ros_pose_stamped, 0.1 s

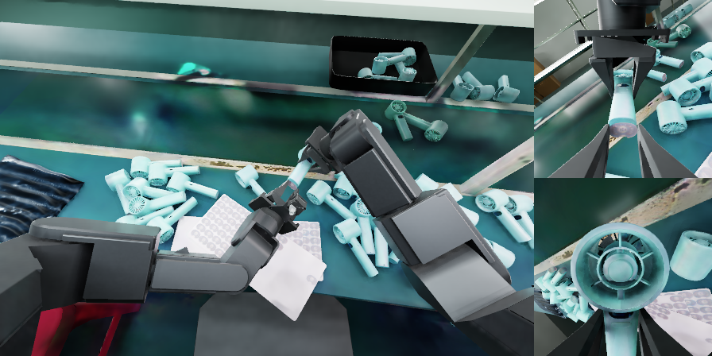R 551 -73 151, 12 45 -88, -53 -73 -44, 30. L 472 -27 167, 85 -49 -19, -52 -72 -45, 27. Base. Camera 217 26 657, 50 0 -87, 0 -100 0
right_pose: {position: {x: 0.5511, y: -0.0728, z: 0.1509}, orientation: {x: -0.929, y: 0.282, z: 0.009, w: 0.240}}
right_gripper: {position: 0.0305}
left_pose: {position: {x: 0.4721, y: -0.0273, z: 0.1668}, orientation: {x: 0.678, y: -0.371, z: 0.635, w: 0.013}}
left_gripper: {position: 0.0274}
base: {forward: 0.0000, left: 0.0000, turn_left: 0.000}

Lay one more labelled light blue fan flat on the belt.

right_pose: {position: {x: 0.5510, y: -0.0731, z: 0.1507}, orientation: {x: -0.929, y: 0.282, z: 0.010, w: 0.240}}
right_gripper: {position: 0.0000}
left_pose: {position: {x: 0.4769, y: -0.0290, z: 0.1674}, orientation: {x: 0.677, y: -0.371, z: 0.635, w: 0.013}}
left_gripper: {position: 0.0237}
base: {forward: 0.0000, left: 0.0001, turn_left: 0.000}
